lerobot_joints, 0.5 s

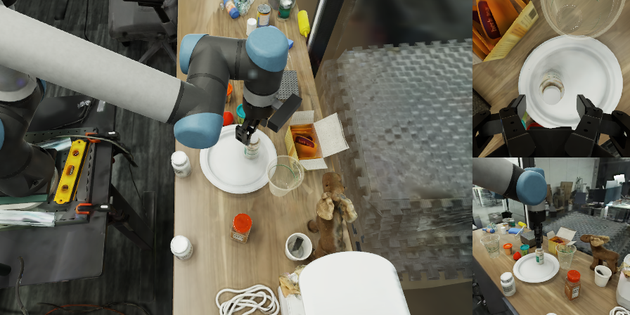R joints -191 -67 93 -116 -90 32, 632 16 126, -1 0 -100, -68 -74 1, 64. Camera 535 -404 827, 6 44 -89, 100 -7 3
{"j1.pos": -190.8, "j2.pos": -66.8, "j3.pos": 93.1, "j4.pos": -116.1, "j5.pos": -90.1, "j6.pos": 31.9, "grip.pos": 76}

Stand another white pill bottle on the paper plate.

{"j1.pos": -190.8, "j2.pos": -67.4, "j3.pos": 92.3, "j4.pos": -114.8, "j5.pos": -90.1, "j6.pos": 31.8, "grip.pos": 75}
